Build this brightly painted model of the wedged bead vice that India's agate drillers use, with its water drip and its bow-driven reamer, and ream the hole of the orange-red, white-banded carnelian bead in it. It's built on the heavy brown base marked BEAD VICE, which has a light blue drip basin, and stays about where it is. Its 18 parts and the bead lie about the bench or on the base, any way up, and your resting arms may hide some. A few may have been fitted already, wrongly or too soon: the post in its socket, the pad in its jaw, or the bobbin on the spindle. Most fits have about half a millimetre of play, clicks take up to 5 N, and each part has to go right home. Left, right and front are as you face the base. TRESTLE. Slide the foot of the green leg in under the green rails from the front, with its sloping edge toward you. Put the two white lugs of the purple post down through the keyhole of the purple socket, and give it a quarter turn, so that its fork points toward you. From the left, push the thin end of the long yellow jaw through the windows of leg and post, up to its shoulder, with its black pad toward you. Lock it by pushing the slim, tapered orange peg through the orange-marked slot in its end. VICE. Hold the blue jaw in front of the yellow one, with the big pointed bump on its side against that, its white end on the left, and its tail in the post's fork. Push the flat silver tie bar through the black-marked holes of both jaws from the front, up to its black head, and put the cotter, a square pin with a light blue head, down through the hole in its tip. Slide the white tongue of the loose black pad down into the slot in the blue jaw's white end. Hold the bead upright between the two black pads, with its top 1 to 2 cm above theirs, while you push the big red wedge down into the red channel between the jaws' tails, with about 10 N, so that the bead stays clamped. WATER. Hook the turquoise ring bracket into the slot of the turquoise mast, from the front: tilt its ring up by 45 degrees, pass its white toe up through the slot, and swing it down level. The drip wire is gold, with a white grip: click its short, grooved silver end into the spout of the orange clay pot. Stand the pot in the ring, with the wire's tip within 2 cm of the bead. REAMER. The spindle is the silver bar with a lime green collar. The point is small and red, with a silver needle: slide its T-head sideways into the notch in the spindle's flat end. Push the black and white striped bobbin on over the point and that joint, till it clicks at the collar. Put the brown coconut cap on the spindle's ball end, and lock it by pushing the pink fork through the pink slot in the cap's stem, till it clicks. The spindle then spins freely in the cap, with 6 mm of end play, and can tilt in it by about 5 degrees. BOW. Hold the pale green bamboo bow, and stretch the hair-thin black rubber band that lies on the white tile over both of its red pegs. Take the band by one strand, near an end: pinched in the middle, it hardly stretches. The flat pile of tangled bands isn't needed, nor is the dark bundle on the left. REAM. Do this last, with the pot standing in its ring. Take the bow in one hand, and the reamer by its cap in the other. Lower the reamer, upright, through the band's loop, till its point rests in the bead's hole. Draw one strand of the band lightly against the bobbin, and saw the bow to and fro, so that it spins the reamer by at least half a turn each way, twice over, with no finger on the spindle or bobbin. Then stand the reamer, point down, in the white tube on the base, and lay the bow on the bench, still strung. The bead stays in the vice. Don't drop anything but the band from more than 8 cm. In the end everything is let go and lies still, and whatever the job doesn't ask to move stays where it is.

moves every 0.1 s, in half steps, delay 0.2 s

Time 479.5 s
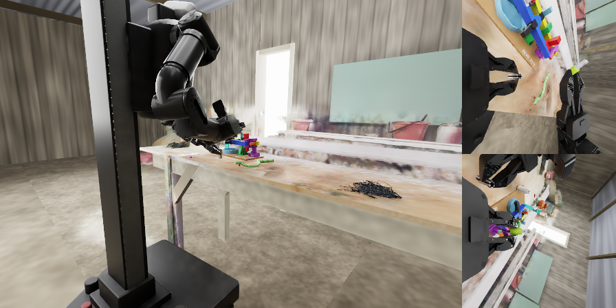C510 R511519551526503597588458478018e461495412 L487554553584550479476500403018e366473593

L500512500
L500510498
L500506498
hold
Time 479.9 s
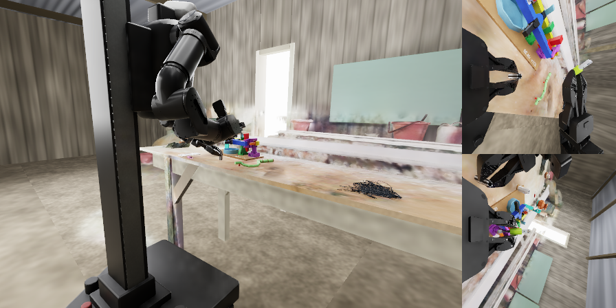C510 R511519551526503597588458478018e461495412 L488556553584550479476500403018e367474593

hold
hold
L500500498500500500517
L500500498500500500517
L500500500500500500514
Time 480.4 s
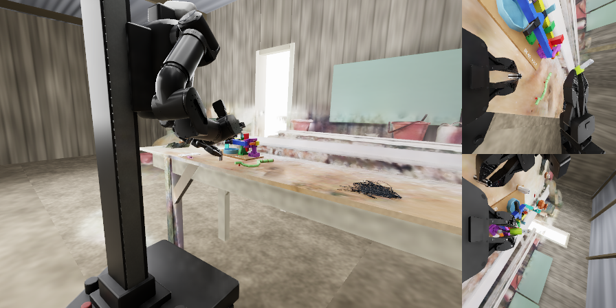C510 R511519551526503597588458478018e461495412 L488556553584550479476499403019e367475593

L500500500500500500506
hold
hold
hold
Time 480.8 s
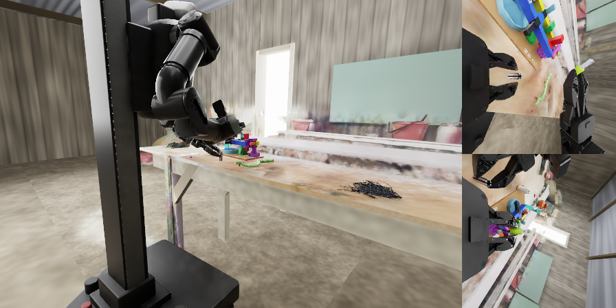C510 R511519551526503597588458478018e461495412 L488556553584550479476499403034e366474593

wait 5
L464476513
L427452524
L439454552499492504500
L471464564500486508500
L489464569500486508500
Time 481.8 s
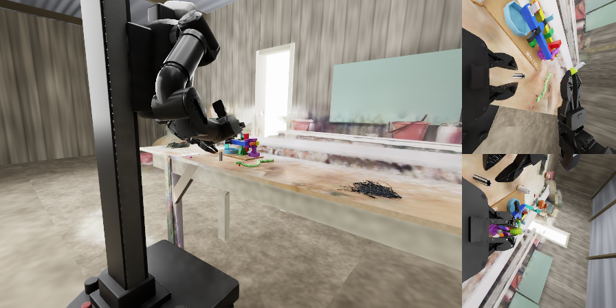C510 R511519551526503597588458478018e461495412 L479551556584551479477499403034e359469593

L491466573499486506500
L490472577501484506500
L490476577501484508500
L495484548501492504500
